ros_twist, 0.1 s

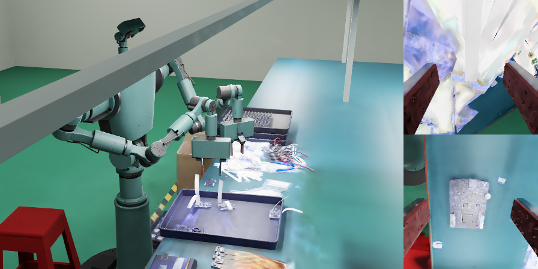R 377 -6 46, 1 0 -100, 98 21 1, 63. L 421 216 56, 0 1 -100, -67 -75 -1, 47. Camera 942 -1678 852, -32 88 -34, 94 34 0

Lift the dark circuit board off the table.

right_twist: {linear: {x: 0.006, y: -0.006, z: -0.005}, angular: {x: -0.05, y: 0.06, z: -0.06}}
right_gripper: {position: 0.062}
left_twist: {linear: {x: 0.000, y: 0.000, z: 0.000}, angular: {x: 0.00, y: 0.00, z: 0.00}}
left_gripper: {position: 0.047}
